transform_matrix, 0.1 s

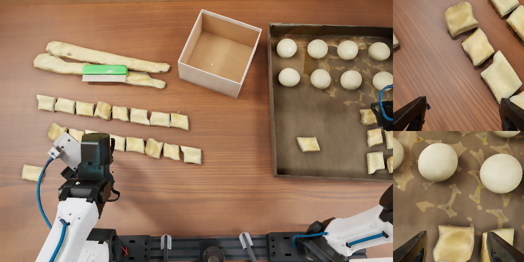R 353 -478 86, 63 8 -77, 13 -99 0, 52. L 227 323 78, 45 49 -74, 75 -66 2, 62. Camera 38 27 919, 29 0 -96, -2 -100 -1
right matrix: 0.768 0.127 0.628 0.353 0.096 -0.992 0.083 -0.478 0.633 -0.003 -0.774 0.086; gripper: 0.052
left matrix: 0.480 0.751 0.454 0.227 0.569 -0.660 0.490 0.323 0.668 0.023 -0.744 0.078; gripper: 0.062

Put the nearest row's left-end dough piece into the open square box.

right matrix: 0.768 0.127 0.628 0.353 0.096 -0.992 0.083 -0.478 0.633 -0.003 -0.774 0.087; gripper: 0.053
left matrix: 0.430 0.827 0.363 0.215 0.613 -0.562 0.554 0.360 0.662 -0.016 -0.749 0.065
